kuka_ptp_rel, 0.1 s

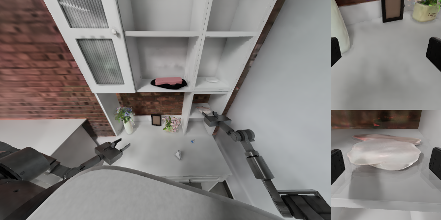R joints 141 -74 -119 -73 28 35 6, 778 -202 282, 92 33 -21, 34 -94 0, 89. L joints -75 -18 166 -123 86 63 -125, 398 443 142, 91 -24 -35, -26 -97 0, 94. Torso joints 273. Base. Head 14 37. Camera 54 14 803, 77 20 -60, 25 -97 0

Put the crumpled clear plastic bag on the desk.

R: PTP_REL {A1 0.00, A2 0.00, A3 -0.11, A4 0.29, A5 0.02, A6 -0.28, A7 -0.05}
